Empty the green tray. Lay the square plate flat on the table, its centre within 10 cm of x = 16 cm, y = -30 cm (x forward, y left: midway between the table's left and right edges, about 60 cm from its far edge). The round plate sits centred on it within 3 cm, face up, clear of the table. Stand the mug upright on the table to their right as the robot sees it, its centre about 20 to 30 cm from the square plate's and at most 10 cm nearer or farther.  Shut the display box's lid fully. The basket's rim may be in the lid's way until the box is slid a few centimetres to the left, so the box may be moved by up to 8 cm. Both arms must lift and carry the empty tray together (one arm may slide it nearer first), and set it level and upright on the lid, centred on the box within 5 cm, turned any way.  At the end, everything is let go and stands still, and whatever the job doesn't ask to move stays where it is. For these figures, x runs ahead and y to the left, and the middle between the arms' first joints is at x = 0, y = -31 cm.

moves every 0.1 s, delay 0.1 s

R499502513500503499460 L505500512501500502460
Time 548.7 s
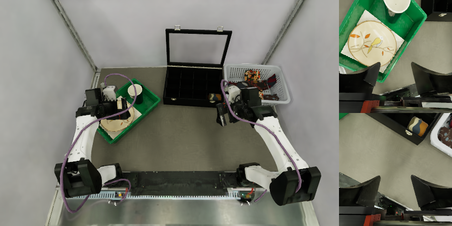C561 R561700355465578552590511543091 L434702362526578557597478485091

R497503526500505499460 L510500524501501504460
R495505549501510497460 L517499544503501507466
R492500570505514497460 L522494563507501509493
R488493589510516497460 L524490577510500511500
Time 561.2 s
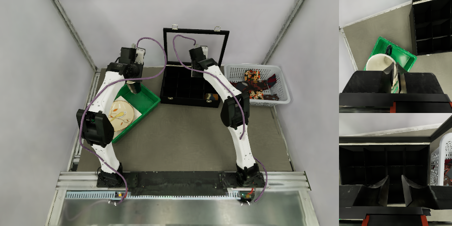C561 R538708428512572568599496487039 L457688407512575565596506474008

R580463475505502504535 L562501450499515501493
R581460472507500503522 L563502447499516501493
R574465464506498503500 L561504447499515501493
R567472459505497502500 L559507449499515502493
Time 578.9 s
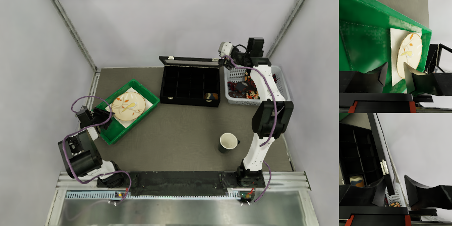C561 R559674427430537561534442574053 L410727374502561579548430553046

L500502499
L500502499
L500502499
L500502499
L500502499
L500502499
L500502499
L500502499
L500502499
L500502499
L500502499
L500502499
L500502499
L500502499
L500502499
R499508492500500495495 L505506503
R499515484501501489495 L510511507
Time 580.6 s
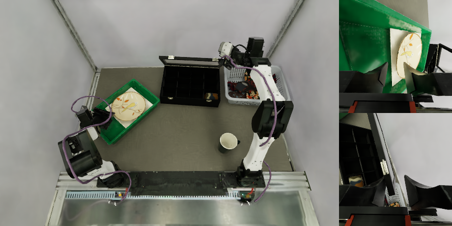C561 R559674427430537562534441573052 L410727374502561579548430553046

R498526474501502482500 L513514511
R498529464502503476500 L515512516
R500508471505502480500 L507503515503500502500
R503502473509504481500 L503499515505499502500
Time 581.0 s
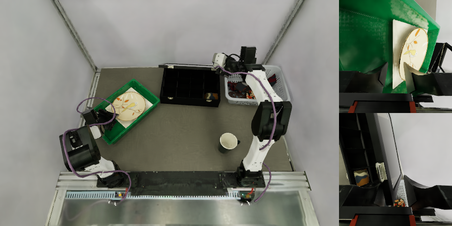C561 R557689420439552560523440576048 L416734375505565576547432556046

R504504476511506483500 L502497515505499502500
R504506476509506486500 L502497514505499502500
R503508479510508486500 L504498513504500502500
R503506485514509485500 L504499513504500502500
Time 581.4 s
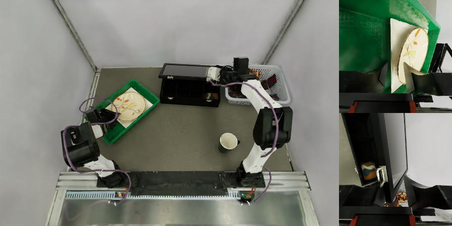C561 R557698412449560562517436575048 L417735377504564577547431555046

R503499489514508488500 L503499511503500502500
R503500491515508490500 L501499508502500502500
R504497496517508492500 L500499505
R504500496520508492500 L499499504501500502460
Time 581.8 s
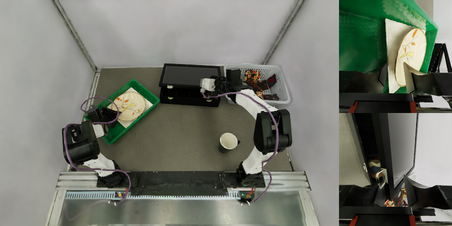C561 R557707407459563566512432573048 L418735379504562578547430553045

R504503496520508491500 L499499504501500502460
R504496498522506494500 L500498505501500501466
R505488500523505496500 L500499503500500502483
R507479495522504499500 L499499503500500502483
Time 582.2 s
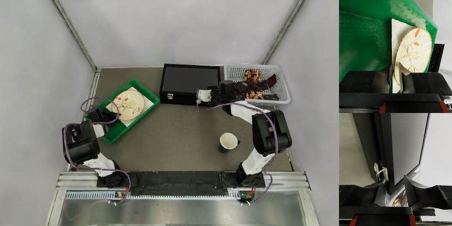C561 R557717402468561572509426566048 L418735379504562579546429553017

R509477488519503500500 L499499502500500502483
R511479478514503500500 L499499502
R512481471510502500500 L498500502
R512482469507502501500 L499489503501500501490
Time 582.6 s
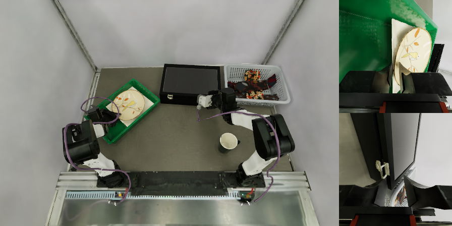C561 R558716398469550581508417555048 L418735380504562579546429553017

R512483469506502502500 L500478503503500499490
R512463482504505508500 L500468503504500498490
R513451492501507514500 L500459502506500496490
R515444499496508519500 L499450502507500495485
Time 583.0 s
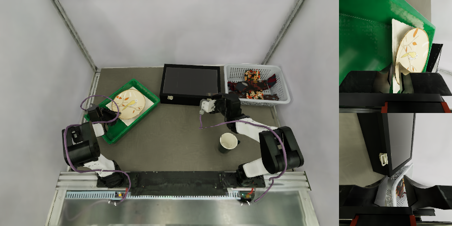C561 R561708391469544584512414550048 L418730380504561579546429552013

R517442503493509522500 L499446500507500494488
R511464498492506517500 L498444498507500494490
R505489491491503512500 L497437499509500493492
R501509487490501507500 L498442504511500493492
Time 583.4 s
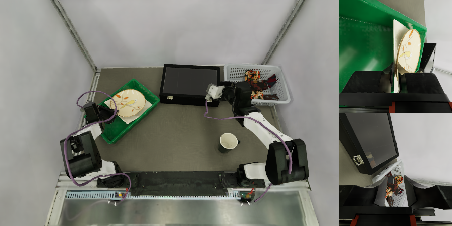C561 R565691395469538587528416546048 L418722378504563578545429555008

R501512488491500504500 L499435508514501493492
R502506490494501503500 L501430513518502493492
R503503492496501503500 L501425515520503493492
R503500494497501502500 L502428518521503494492
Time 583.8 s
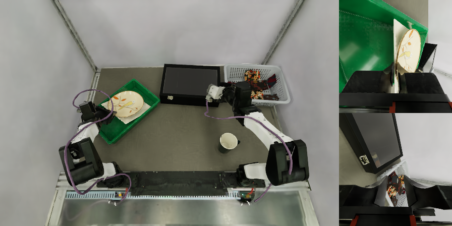C561 R564694393468543584531421552048 L416718374503568573542433561008

R503497496 L503430521523504494492
R501496498 L504427523525505494492
R500497500 L504429525526505495492
R500497501 L505429525526505495492
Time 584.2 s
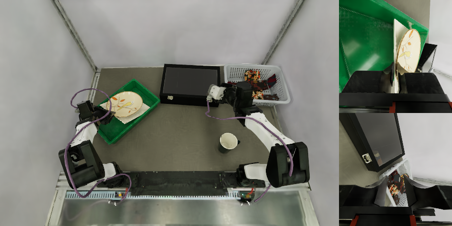C561 R565694391468544584532422554048 L416717373503570571540434563008

R500498501 L505430526527505495492
R500498501 L506431527527505495492
R500498501 L506431527527505495492
R500498501 L505431527527505495492
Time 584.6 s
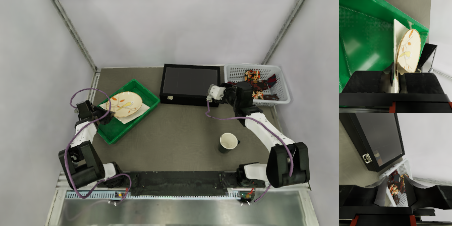C561 R565694391468544584532422554048 L416717372503571571540434564008

R500498501 L506433527527506495492
R500498501 L507433527527506495492
R500498502 L510441524524507495492
R500498501 L511453520520508495492
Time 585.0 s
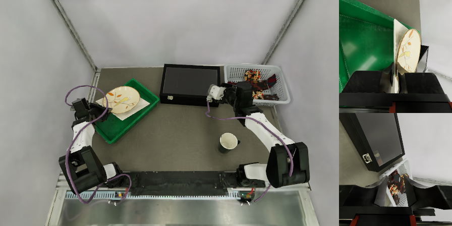C561 R565694391468544584532422554048 L414707375501564577538429559008

R500498501 L510463516516508496492
R500498501 L510470514514507496492
R500498501 L509471513513507496492
R500498501 L510469512513507496492
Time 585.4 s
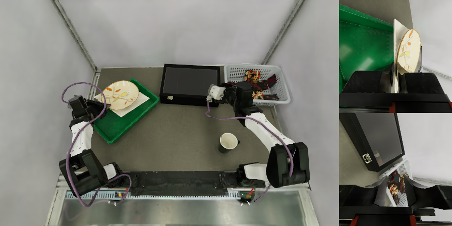C561 R565694391468544584532422554048 L414701376502560580537425555008

R500498501 L510470512513507497492
R500498501 L510472512513507497492
R500498501 L511474513513508497492
R500498501 L511477513512508497492
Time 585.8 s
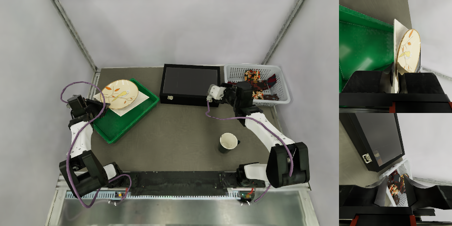C561 R565694391468544584532422554048 L414700376502559580537425555008

L511478513512508497492
L510478513512508497492
L510478513512507498492
L508479513512506499492
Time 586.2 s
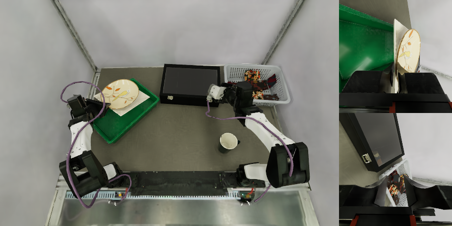C561 R565693392468544584532422553048 L415699376505559581536424553008

L505481512511505500492
L503484510510504501492
L501488508507503501492
L500493506505501501492
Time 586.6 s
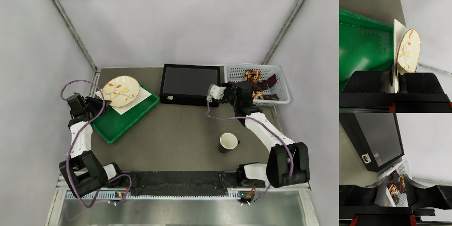C561 R565693392468544584532422553048 L417695378510553584536419547008

L498497504503500502492
L497499503
L497500502
L497500502
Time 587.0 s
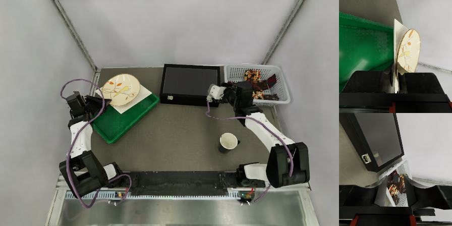C561 R565693392468544584532422553048 L417694379511551586537418544008

L497500502
L511495498501503502492
L524490494501508502492
L540486488501513502492
L553482482501518502492
L559482476500521502492
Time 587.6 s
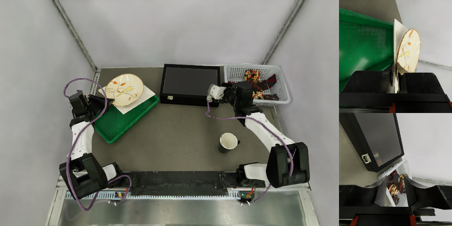C561 R565693392468544584532422553048 L426691377518550585541418540008

L560485473499523501492
L559490469498523501492
L559495467498523501492
L557499464498522501492
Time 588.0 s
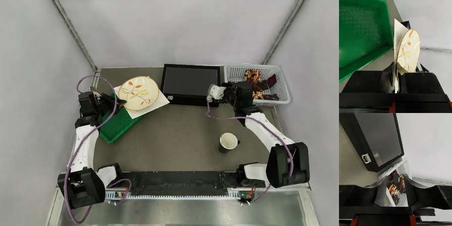C561 R565693392468544584532422553048 L442687371533549580548418530008

L556503462498521501492
L552512458498520501492
L549521455497520501492
L544533453495518501492
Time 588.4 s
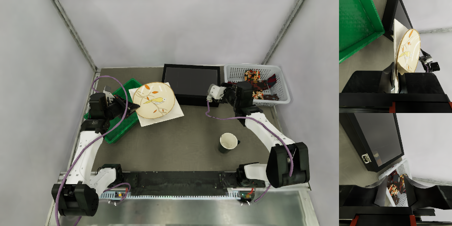C561 R565693392468544584532422553048 L460684362550547573554417515008

L540540454494518502492
L536545457494518502492
L533546461496518502492
L525545472499512503492
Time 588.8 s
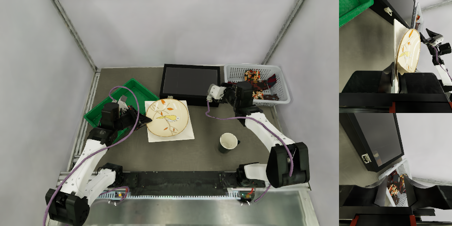C561 R565693392468544584532422553048 L475694345566550556557418506008

L519543481501506504492
L510543492503501504492
L503545502504497505492
L497547508503494505492
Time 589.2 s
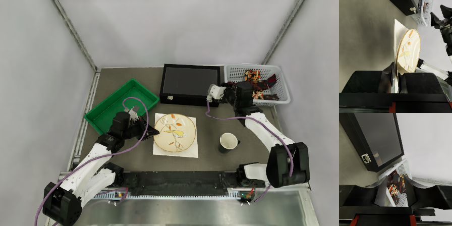C561 R565693392468544584532422553048 L481704337571552548559419500008

L495549511503493506492
L495543510503494505492
L496535507503496504492
L497527506503497503492
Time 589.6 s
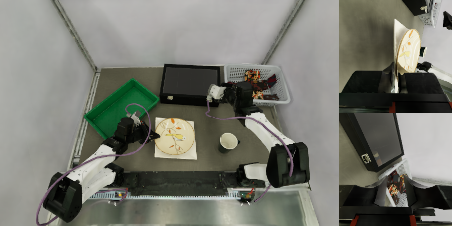C561 R565693392468544584532422553048 L480717338567555550562422502008

L498523506504497502492
L498523505504498502492
L496527502503498502492
L492535497499497506514
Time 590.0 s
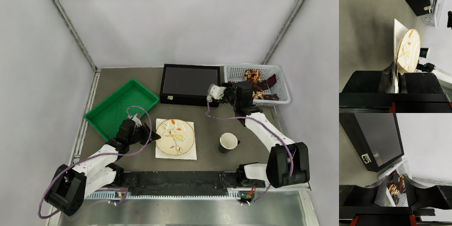C561 R565693392468544584532422553048 L481722339567554551562422501008

L487542493497497509505
L484546489495496512509
L477560481491496517500
L474567476488496520509
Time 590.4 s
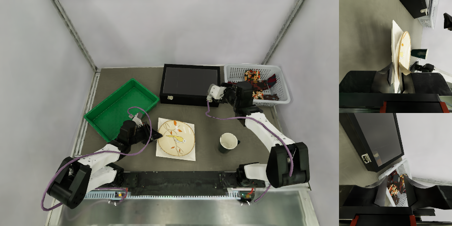C561 R565693392468544584532422553048 L482723341569549553559419497018

L473570474486496522507
L475565475487496521513
L476560477489496519508
L474561475488496520515
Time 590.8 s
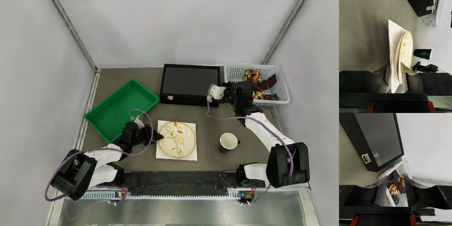C561 R565693392468544584532422553048 L483727341568551552561421499032

L472565472487496521509
L470564470486496522507
L468562469485496522500
L460551470485496521500
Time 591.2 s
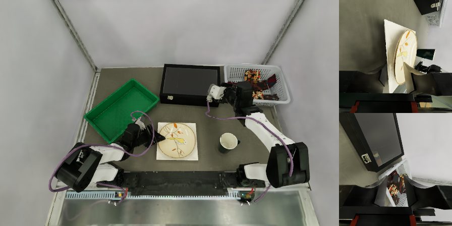C561 R565693392468544584532422553048 L483731340568553551562421500044

L453544471486496521500
L448538469485497521500
L447536467484498522500
L457524468483501524500
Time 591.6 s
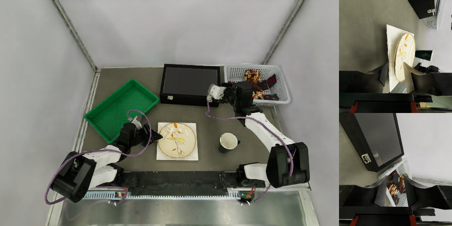C561 R565693392468544584532421553048 L478725342566549557560420498045

L467515469482502527500
L474506469480502530500
L476504469478500532500
L475512469476498534500
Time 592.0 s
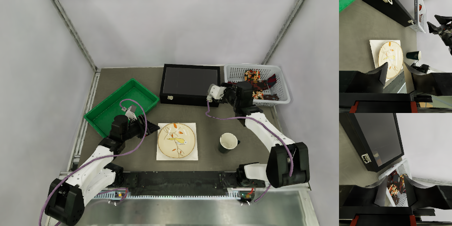C561 R565693392468544584532421553048 L479703345569541560559421487045

L472520473475495535500
L470536476476494533500
L470547480477493531500
L469564481477493530500
